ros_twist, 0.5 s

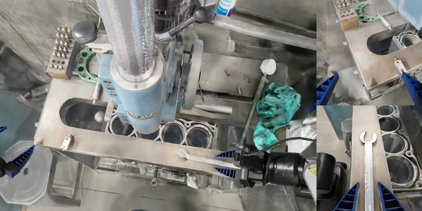R 286 -185 16, 4 77 -64, 100 -5 0, 30. L 245 412 115, 75 -33 -57, -39 -92 2, 102. Camera 164 -10 878, 31 5 -95, 16 -99 0

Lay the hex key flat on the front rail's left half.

right_twist: {linear: {x: 0.081, y: 0.028, z: 0.042}, angular: {x: 0.00, y: 0.00, z: -0.36}}
right_gripper: {position: 0.022}
left_twist: {linear: {x: 0.000, y: 0.000, z: 0.000}, angular: {x: 0.00, y: 0.00, z: 0.00}}
left_gripper: {position: 0.102}
